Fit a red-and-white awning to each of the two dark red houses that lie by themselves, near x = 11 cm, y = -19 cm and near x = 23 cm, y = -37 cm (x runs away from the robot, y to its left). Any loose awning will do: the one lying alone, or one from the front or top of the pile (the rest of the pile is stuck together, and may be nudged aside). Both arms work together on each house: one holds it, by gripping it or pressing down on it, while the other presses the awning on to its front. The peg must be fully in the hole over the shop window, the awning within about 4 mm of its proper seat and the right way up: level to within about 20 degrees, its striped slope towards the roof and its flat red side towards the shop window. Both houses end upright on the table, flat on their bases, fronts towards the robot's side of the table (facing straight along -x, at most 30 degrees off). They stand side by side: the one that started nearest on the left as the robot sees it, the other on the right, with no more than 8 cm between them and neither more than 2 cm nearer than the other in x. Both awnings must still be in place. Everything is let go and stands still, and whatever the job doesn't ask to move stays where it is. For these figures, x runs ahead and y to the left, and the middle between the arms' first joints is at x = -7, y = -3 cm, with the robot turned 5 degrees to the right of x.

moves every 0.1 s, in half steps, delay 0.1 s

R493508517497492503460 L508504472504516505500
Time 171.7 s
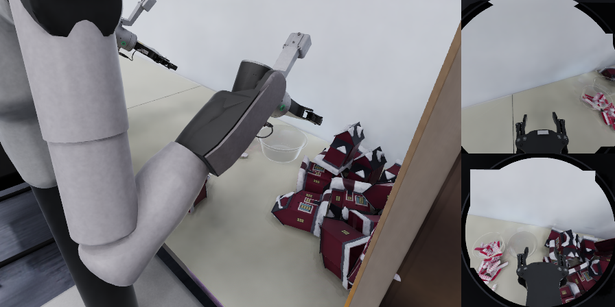C534 R545587418552557564579497439071e467582318 L451590515571559539548501412071e358578427

R483516533493484504460 L518508444507530510500
R482520542491478505461 L521512428511538513500
R482520543489478506480 L521512426511538513500
R486520540489480504492 L519514429511538513500
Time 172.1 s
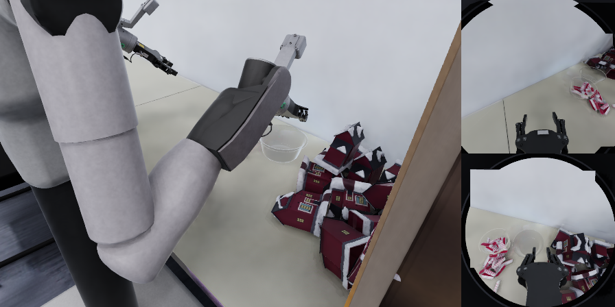C534 R542591425541563567587497450022e474581319 L454591502574562526526510404071e352574429

R482516543490478503500 L521512428511538513500
R482518542491478505500 L521512428511538513500
R484518541491480505500 L521512428510540512500
R486520540489480506500 L521512426510540512500
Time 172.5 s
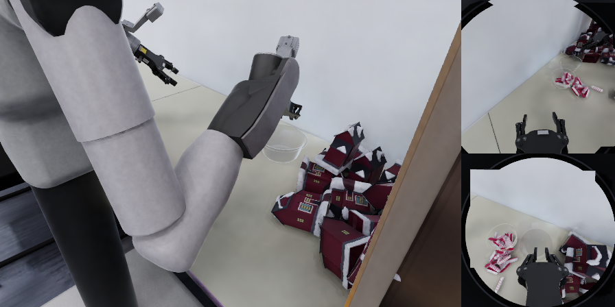C534 R538595433528568568593498464021e485578322 L458593488573567511498518402071e346569435

R484520541489478506500e564474517 L519512429511538513500
R487516538489480504500e564472517 L521508428511538513500
R490516535488480502500 L522508430510538512500
R490512526488482502500 L524508429510540512500
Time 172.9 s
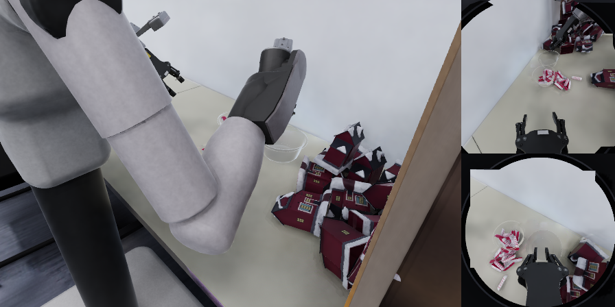C534 R533599441515574566598499478021e496574326 L462596474568573497471523407071e345565443

R495510518485484500500 L522508430510540512500
R496506508483486499500 L522508430512538511500
R501502502480486498500 L522508430512538511500
R505500496480486496500 L523506428510540512500e535472562
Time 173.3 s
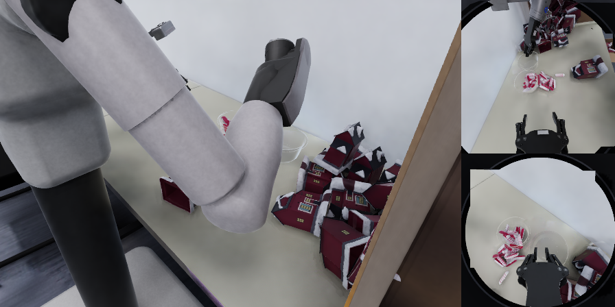C534 R530601443506581559599500489021e507566329 L466598460559579485445525420071e349561453

R514498491479488492500 L524506431510540512500e542470566
R510498493481488493500 L520510437512538513500
R511498494481488493500 L521508434512538511500
R505500496480488496500e549420528 L524506429509538510500
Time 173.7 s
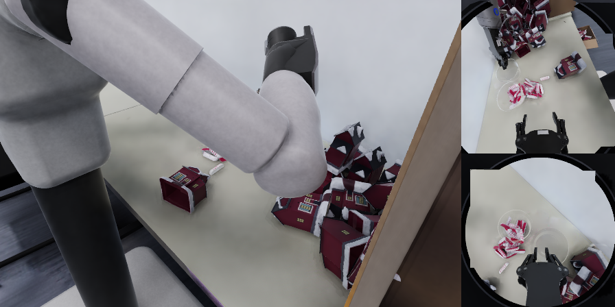C534 R530602442503588547600497499021e520551332 L470600446546585476424525440071e359558463

R509498495479488494500 L524506429510538512500e575480545
R513494496481486493500 L526508429510538512500e582474547
R508496498482486495500 L524508436512540511500
R504498499480488496500 L522508432512540511500
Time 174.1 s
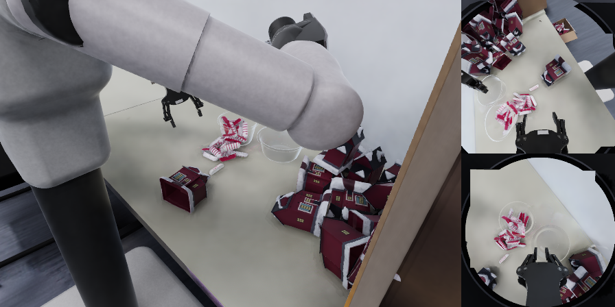C534 R530602441501594535600496509021e527538338 L473602432532591472409521464071e374555470

R500498500480488496500e519432546 L524506431510538512500
R504494499482486495500 L524508431510538512500e605452532
R504494499482486495500 L524508436512540511500
R504498499482488495500 L522508438514540510500
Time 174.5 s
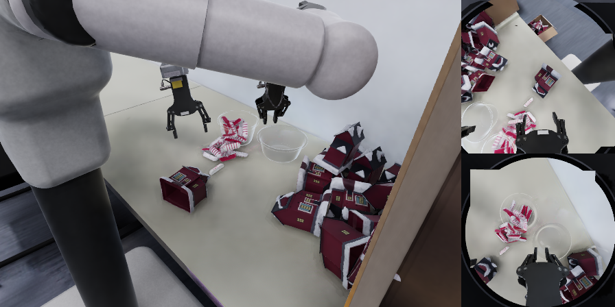C534 R529603440499598521598497519021e529526347 L478604418516594471401514491071e394550473

R500498500482488495500 L521508434512538511500
R500500500482488497500e496440552 L521508441512536511500
R503498501485490499500e494440548 L518508452509530510500e592448485
R510494499488492495500 L516506464508524506500
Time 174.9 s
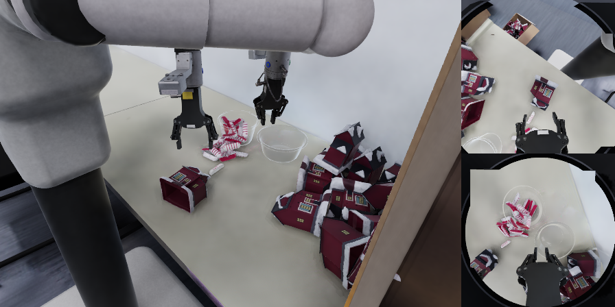C534 R528603439498600509596499527021e529518355 L481606406502597474401506516071e412542472

R506496500492496496500 L511504482507514502500
R503500501495496497500 L507504481505512503500
R500500500494496500500 L505504482504512505500e541458491
R500500500494496500500e491466524 L506504479504512505500e543452490
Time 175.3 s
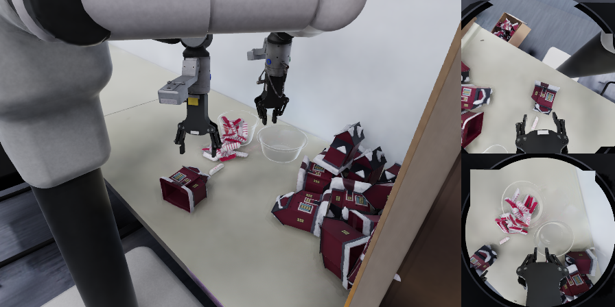C534 R528603439499600504595500530021e528513360 L482606400497597476403503525071e421537469

R503498501495496497500e490464522 L510504493507510502500
R510496499496496495500 L505502490504508501500
R504498501 L503502489503508501500e526466490
R500500500496498499500 L503502489503508503500e529458491
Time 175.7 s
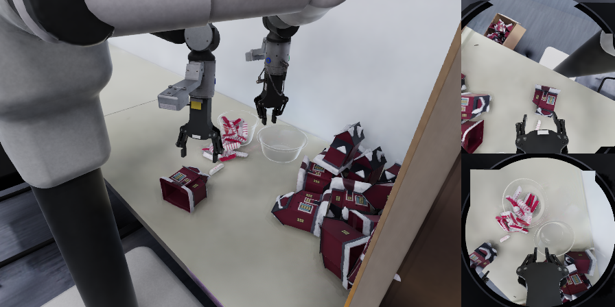C534 R528603439500600502595500532021e526508363 L483607398494597478405501531071e428531467

Re490476520 L507502496505508503500
R501498502497498499500e489472518 L506502494503506501500
R508498499 L501502497e513478494
Le508478499
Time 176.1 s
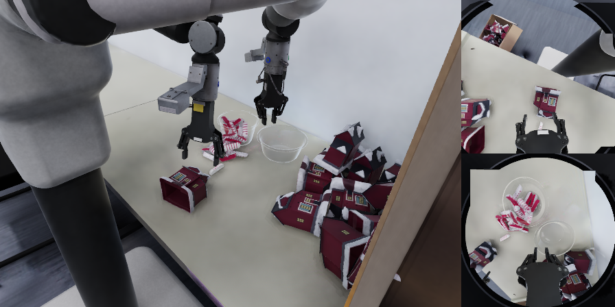C534 R529603439501600500594499533021e525506365 L484607396492598480406500535071e431526466

L502502506
hold
hold
hold
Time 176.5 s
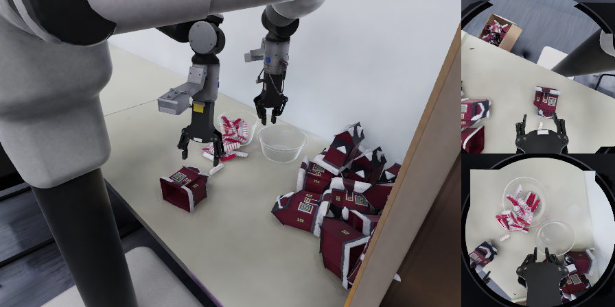C534 R528603439500600499594500533021e525506365 L484607397493598481406500535071e432524465

hold
hold
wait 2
L495512525500516500500
L488524548500532500500
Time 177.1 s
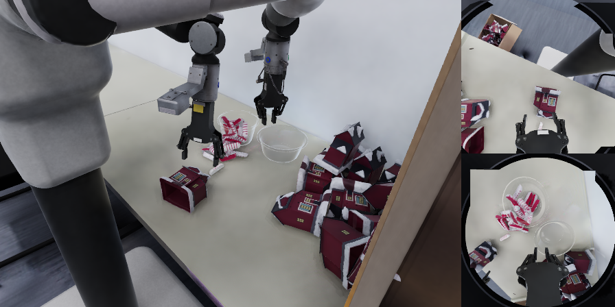C534 R528603439500600499594500533021e525505365 L484608397492598480408500540071e432524466

L487534557502528499500
L487534546502522499500e500468506
L490538520501512502500e511470496
L494540513504504501500
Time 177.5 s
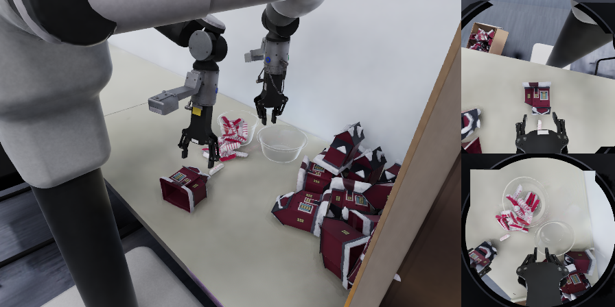C534 R528603439500600499594500533021e525505365 L482615406489598482416500555071e431522467

L495538497
L494534494
L494528494
L495516497e508494493
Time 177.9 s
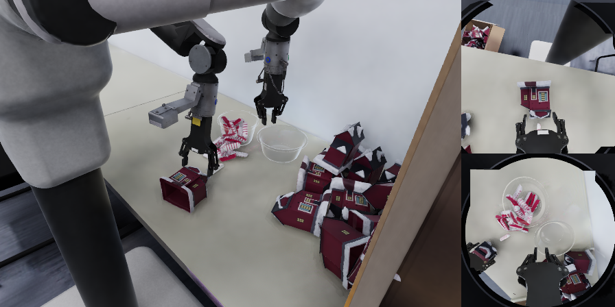C534 R528603439500600499594500533021e525505365 L481621405489598483416500555071e432522466

L497514499e508492493
L501512502
L497514499
L497516497
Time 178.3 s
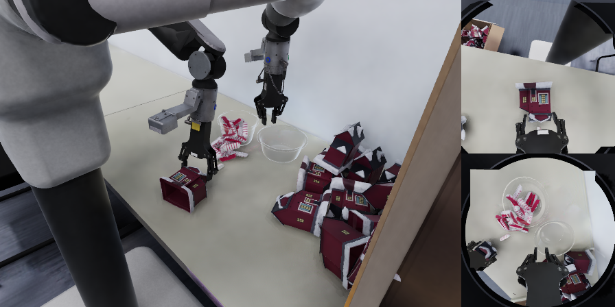C534 R528603439500600499594500533021e525505365 L480623405489598483416500555071e433522465

L497516497
L497514497
L497508499
L499504498
